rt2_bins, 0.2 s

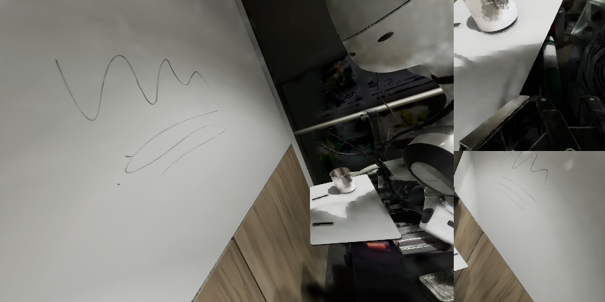R 213 11 19, 49 -68 -54, -86 -48 -18, 27. Camera 225 594 462, 60 -78 -18, -76 -49 -43

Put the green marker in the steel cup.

0 128 128 128 128 128 128 185
